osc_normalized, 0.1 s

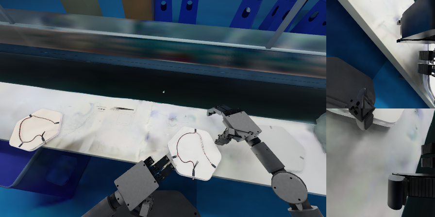R 508 -312 55, 4 28 -96, -97 23 2, 118, tips -57 -34 150, -103 -169 146, -78 -190 142, -6 -90 64. L 304 -19 49, 3 -16 -99, 88 -46 10, 116, tips -62 49 146, -86 177 129, -62 200 127, -11 105 33. Camera 244 -41 623, 56 -1 -83, -1 -100 1

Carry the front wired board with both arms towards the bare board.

[-0.038, -0.129, -0.003, 0.019, 0.006, -0.048, -1.00, 0.000, 0.000, 0.000, 0.000, 0.000, 0.000, 0.000, 0.000, 0.000, 0.000, 0.000, 0.000, 0.017, -0.096, 0.029, 0.022, 0.003, -0.049, -0.92, 0.000, 0.000, 0.000, 0.000, 0.000, 0.000, 0.004, -0.007, 0.002, 0.000, 0.000, 0.000]
